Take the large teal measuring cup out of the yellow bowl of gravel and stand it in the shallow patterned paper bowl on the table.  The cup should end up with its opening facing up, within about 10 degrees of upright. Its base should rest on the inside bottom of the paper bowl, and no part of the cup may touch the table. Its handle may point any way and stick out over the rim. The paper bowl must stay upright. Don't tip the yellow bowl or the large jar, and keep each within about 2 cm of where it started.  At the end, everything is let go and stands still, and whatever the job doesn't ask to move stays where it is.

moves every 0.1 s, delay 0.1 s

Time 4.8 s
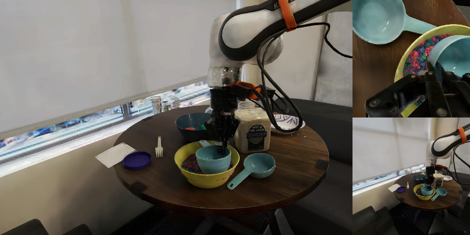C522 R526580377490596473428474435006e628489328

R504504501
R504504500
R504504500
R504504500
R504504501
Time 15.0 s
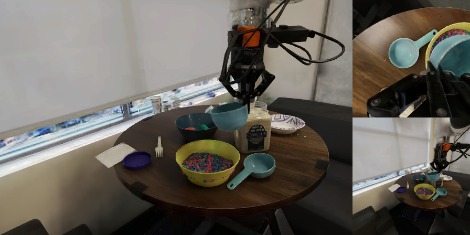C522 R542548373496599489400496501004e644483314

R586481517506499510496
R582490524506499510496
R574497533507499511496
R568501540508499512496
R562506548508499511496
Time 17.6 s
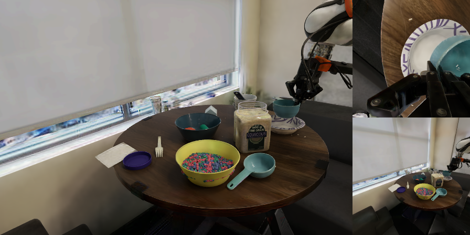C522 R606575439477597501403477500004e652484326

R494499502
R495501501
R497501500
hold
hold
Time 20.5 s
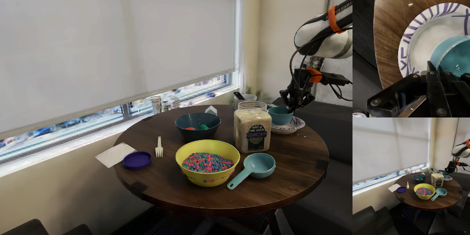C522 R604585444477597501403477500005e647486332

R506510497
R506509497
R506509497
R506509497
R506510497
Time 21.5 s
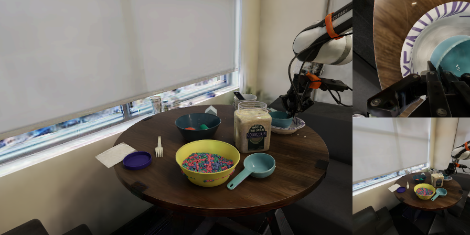C522 R604589444477597502403477500005e646486333

R506513497
R500500500
hold
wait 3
R501501500500500500514
R501501500500500500514
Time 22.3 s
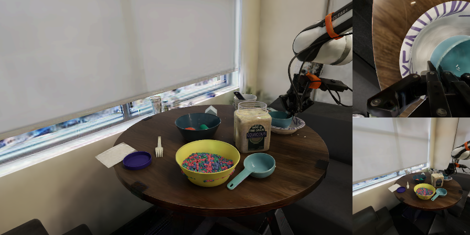C522 R603589444476597502403477499005e646486333

R501500500500500500513
hold
hold
hold
hold
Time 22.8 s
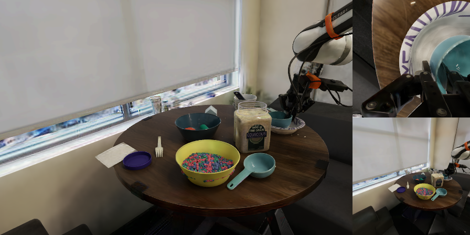C522 R603589445476597502403476499019e646486333

hold
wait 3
R502492499
R504484499
R507468498500500500512
R510454494499500500512
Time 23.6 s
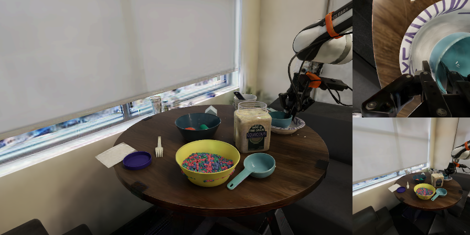C522 R603588446476597503403476499019e647486333

R512445491499500499540
R513441489499500498540
R511449488499501498540
R509459488498501498540
R508473490498502498539
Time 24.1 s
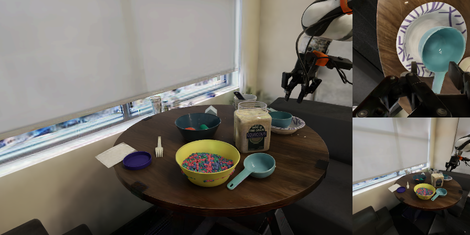C522 R605569445474597503403474498054e650484328

R508483492498502497530
R508492493498502497520
R507496494498501497511
R507498494498501497500
R507498494498501497500
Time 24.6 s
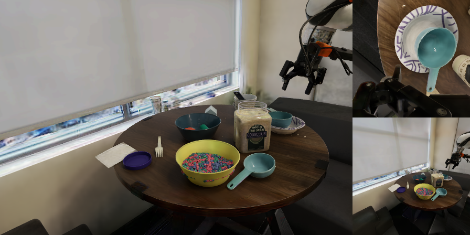C522 R605564444474596503403474498089e652484326

R507498494498501497500
R507498495499501497500
R505498496
R503498497
R501498497
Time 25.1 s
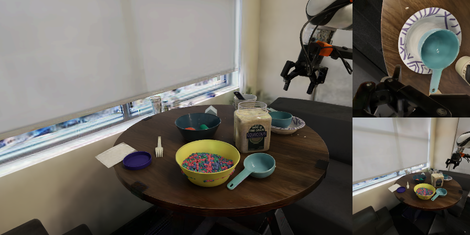C522 R607564443476597502403476499089e652484326

R500499498
hold
hold
hold
hold
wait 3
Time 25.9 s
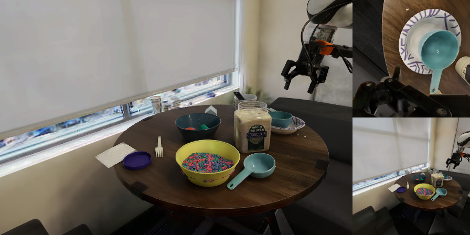C522 R607563443477597502403477499089e652484326

hold
hold
hold
hold
hold
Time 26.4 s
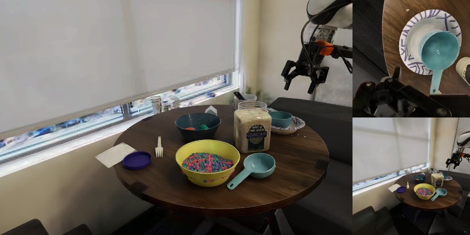C522 R607563442477597502403477499089e652484326

hold
hold
hold
hold
hold
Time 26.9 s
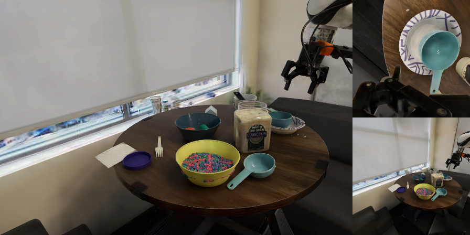C522 R607564442477597502403477499089e652484326

hold
hold
hold
hold
hold
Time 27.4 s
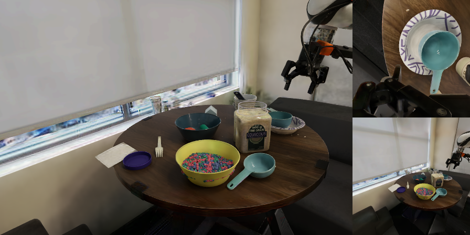C522 R607563442477597502403477499089e652484326

done
